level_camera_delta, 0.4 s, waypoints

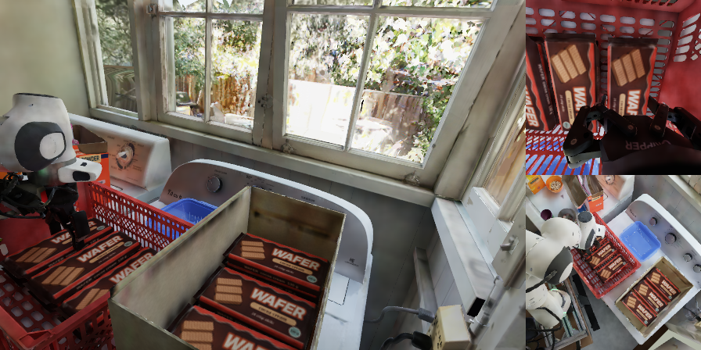R -430 442 517, 0 100 -2, -90 1 45, 88. Camera 482, 4 38 92, 99 -11 0

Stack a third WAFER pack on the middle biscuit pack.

R498500503502499501460
